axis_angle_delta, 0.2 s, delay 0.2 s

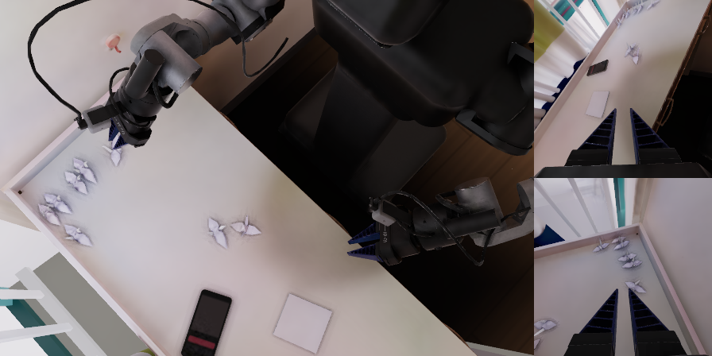R 472 -323 156, 65 -15 -74, -25 -97 -2, 21. L 270 199 102, 69 -49 -54, -72 -50 -47, 27. Camera 469 136 1250, -15 -15 -98, -70 72 0

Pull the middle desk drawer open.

right position: -1.0 -0.9 -2.7; rotation: 0.04 0.37 -0.93 5.5; gripper: 2.0
left position: -3.7 -0.1 -3.9; rotation: 0.48 -0.24 -0.84 10.8; gripper: 2.6
